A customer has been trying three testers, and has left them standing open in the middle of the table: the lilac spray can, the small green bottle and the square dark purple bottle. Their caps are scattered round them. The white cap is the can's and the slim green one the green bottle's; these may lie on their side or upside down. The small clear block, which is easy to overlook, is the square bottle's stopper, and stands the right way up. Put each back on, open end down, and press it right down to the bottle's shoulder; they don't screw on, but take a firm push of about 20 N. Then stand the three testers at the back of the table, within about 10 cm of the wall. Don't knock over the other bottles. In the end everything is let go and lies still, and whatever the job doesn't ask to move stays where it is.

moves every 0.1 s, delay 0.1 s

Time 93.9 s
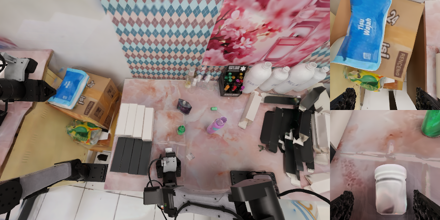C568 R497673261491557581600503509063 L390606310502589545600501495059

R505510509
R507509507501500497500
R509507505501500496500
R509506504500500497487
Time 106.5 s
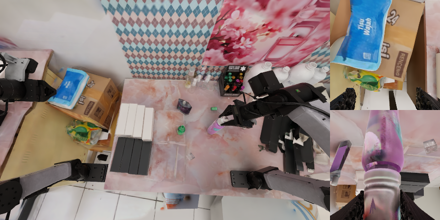C568 R554636292443582499506502400034 L390606310502589545600501495059

R500504500500500500490
R500504500
R500504500
R500504501
R500504501
R500504501
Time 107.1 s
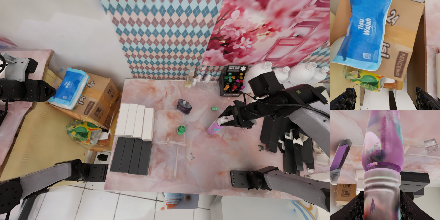C568 R554636292443582499506502400034 L390606310501589545600501495059

R500504501
R501503501
R501503501
R501503501
R500503500
R500503500
R501503500
R501503500
R501503500
R506511497497500495490
R512520494494501491490
R518527491491501486490
R523535488489502482490
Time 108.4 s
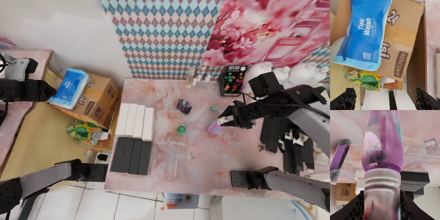C568 R554637292442582499506502400034 L390606310501589545600501495059

R523534488489502483490
R523533489490502483490
R524533489489501482490
R525533487489501481490
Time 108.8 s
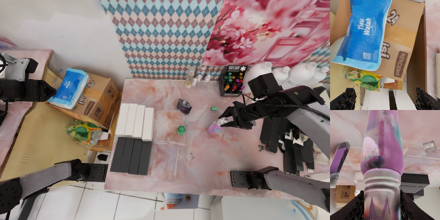C568 R555638291443582498505502400034 L390606310501589545600501495059

R524532488489501482490
R524531487489501482490
R527534486488501480490
R529537485487501478490
R529536485487501478490
R529535485488501479490
R529534485488501479490
R529535485488501479490
R521525489492501484490
R513515494495501490490
R506507498499500496490
R499500502501500501490
R499501502
R499502501
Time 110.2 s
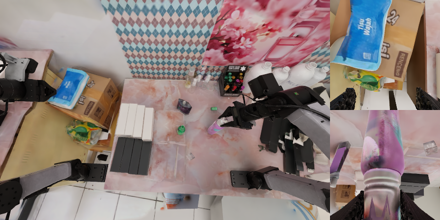C568 R554638291443582499505502400034 L390606310501589545600501495059

R500502501
R500502501
R500502500
R500502500
R500502500
R500502500
R500502500
R500502500
R500502500
R500502500
R500502500
R500502500500500499540
R500502500500500499540
R500501500500500499540
R498496502501500501511
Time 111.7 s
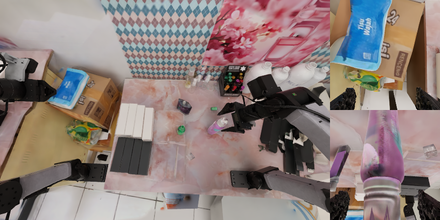C568 R555640291444583498505502400076 L390606310501589545600501495059

R498495503501500501506
R498495503
R498495502
R498495502
R498495502
R502497499500495496500
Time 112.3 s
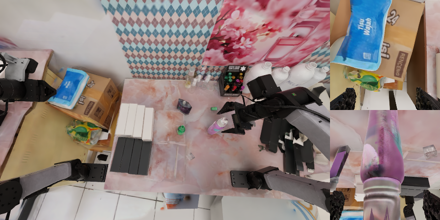C568 R555639292444583499505502400081 L390606310501589545600501495059

R505500495500491491500
R508501493500485486500
R512502490500481482500
R513501491501480480500
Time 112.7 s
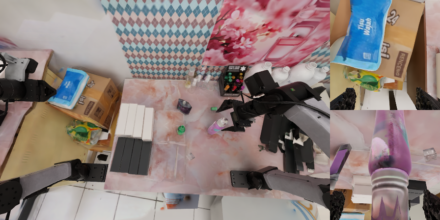C568 R554638293451587496516504401081 L390606310501589545600501495059

R514501491501480479500
R515502490502480478500
R516502492503480477500
R517502493505481477500
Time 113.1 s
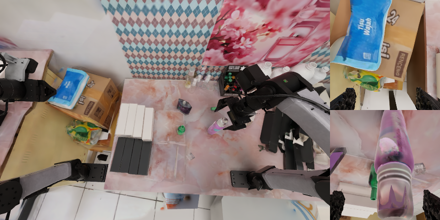C568 R554637293468594493535505406081 L390606310501589545600501495059

R517501495506482477500
R517501496507482477500
R516501497508483477500
R516501499510483477500
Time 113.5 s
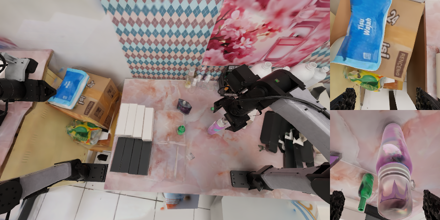C568 R554636293485599498551506414081 L390606310501589545600501495059

R516500500511483477500
R516499502512484477500
R516498503514485477500
R516498504515485477500
